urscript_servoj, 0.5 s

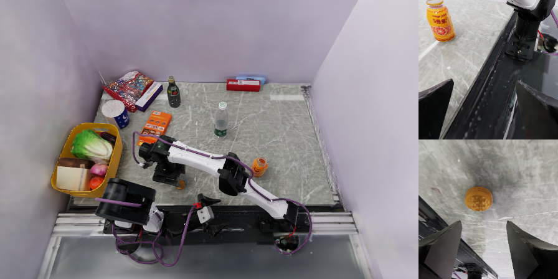R joints 68 149 146 -87 -1 -7, 172 120 55, -1 0 -100, 97 -25 -1, 60. L joints -100 99 11 87 -31 -1, 24 -51 96, 36 -93 -1, -93 -36 0, 86. Camera -195 21 960, 53 -3 -85, -1 -100 2
servoj([1.1922, 2.6030, 2.5396, -1.5117, -0.0125, -0.1235]) # right
rq_move(78) # right
servoj([-1.7453, 1.7331, 0.1856, 1.5198, -0.5372, -0.0140]) # left
rq_move(1) # left

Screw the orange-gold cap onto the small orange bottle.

servoj([1.1980, 2.6098, 2.5353, -1.5102, -0.0090, -0.1482]) # right
rq_move(77) # right
servoj([-1.7500, 1.7405, 0.1723, 1.5198, -0.5411, -0.0196]) # left
rq_move(0) # left
